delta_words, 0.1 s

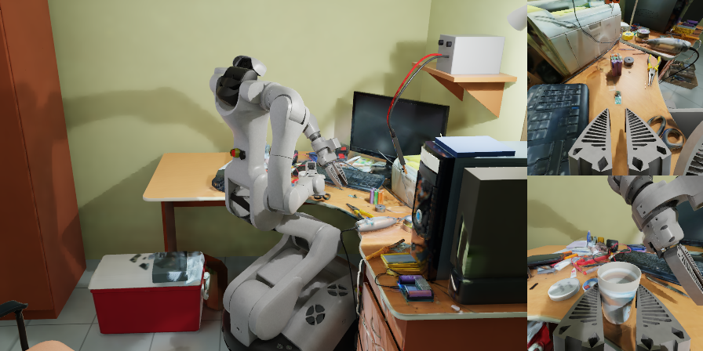R 196 797 2074, -4 35 94, 100 0 4, 78. L 366 801 2083, 47 76 -44, -68 0 -73, 34. Base. Camera 848, 0 34 94, 100 0 0

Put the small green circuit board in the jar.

R right 0 tipaway 0 close 41 L right 12 down 2 near 11 tipright 1 open 1 B500500500
